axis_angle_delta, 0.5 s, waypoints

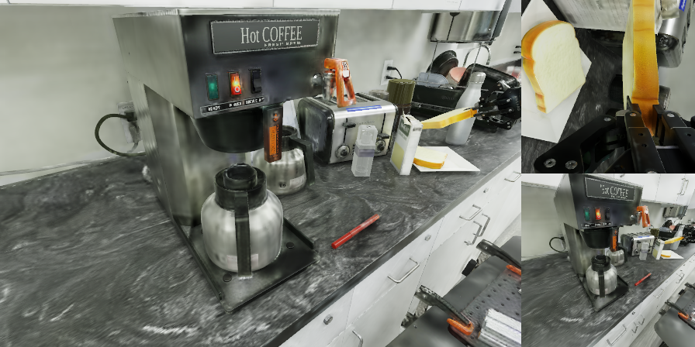R 399 -283 191, 88 9 -46, 45 11 89, 15. Camera 50 628 428, 75 -45 -48, -52 -86 -2

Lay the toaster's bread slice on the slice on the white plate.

position: 2.7 -2.3 -7.0; rotation: 0.82 0.45 -0.36 2.7; gripper: 0.0
